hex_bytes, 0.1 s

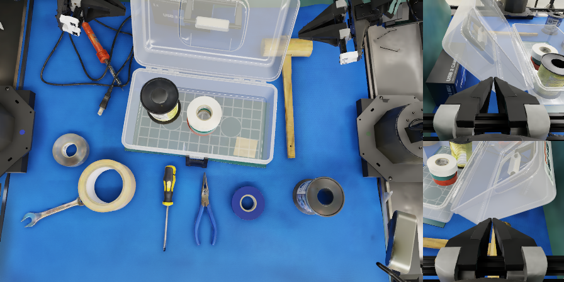R 219 536 331, -91 41 -5, -11 -11 99, 0. L -161 534 374, 96 20 -18, -17 -8 -98, 0. Camera 669, 5 98 19, 100 -5 0

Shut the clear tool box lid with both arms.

81D80F842800800800FFF80F8078487F97FD7F6FFF
